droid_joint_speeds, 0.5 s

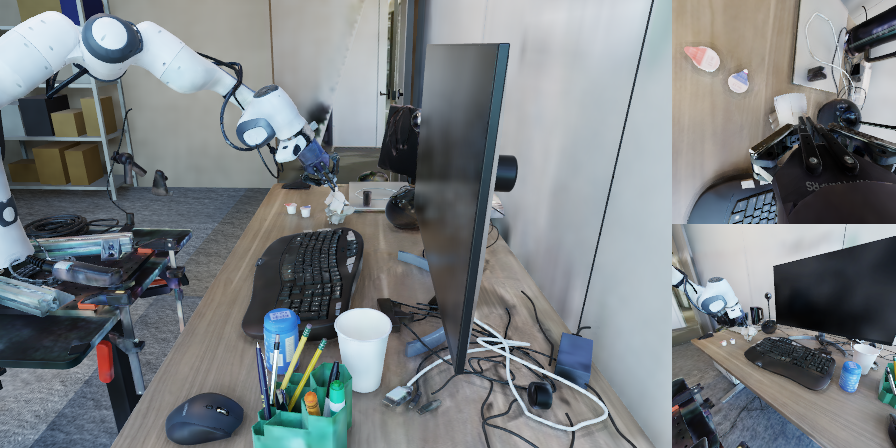R joints 52 57 -25 -81 54 164 71, 730 428 118, 49 29 -82, 82 17 55, 8. Camera 856 -878 513, -8 93 -36, 100 9 0

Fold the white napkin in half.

[-0.12, 0.15, 0.19, 0.07, 0.09, 0.15, -0.13, 1.00]
